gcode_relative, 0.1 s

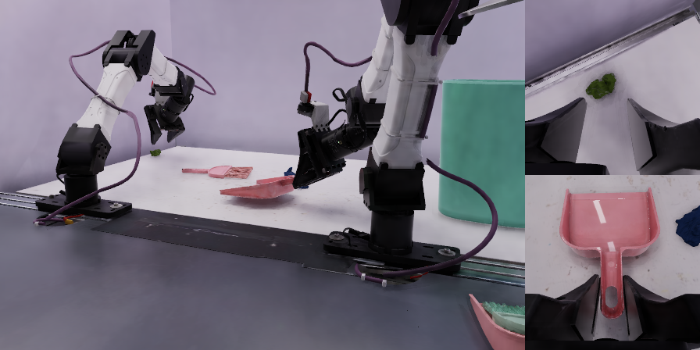R 193 -100 59, 20 86 -47, 97 -25 -4, 25. L 553 494 61, 36 73 -58, 90 -44 1, 50. Camera -676 -364 280, 90 37 -23, 38 -93 0

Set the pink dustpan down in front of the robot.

T1 G91 G1 X-1.6 Y-0.2 Z-5.1 A-0.3 B0.4 C0.0 S0.0
T2 G91 G1 X0.0 Y0.3 Z0.4 A0.0 B0.2 C0.1 S50.2
